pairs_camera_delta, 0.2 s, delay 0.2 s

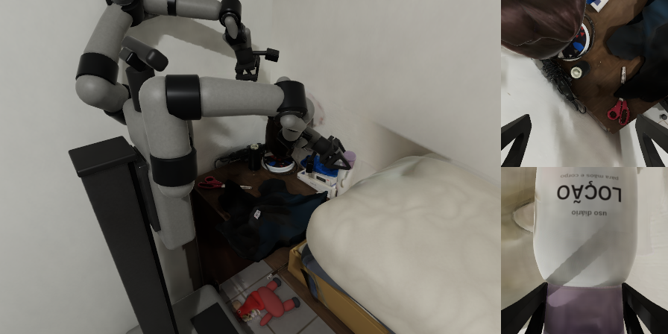R 331 -17 1026, 84 52 15, 20 -55 81, 59. L 9 -287 1038, 26 70 67, -12 71 -70, 89. Camera 763, 0 -83 -56

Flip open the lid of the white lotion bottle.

R: position x=+1 y=-5 z=-4 rotation rx=+0.4 ry=+0.6 rz=+0.2 grip=-40
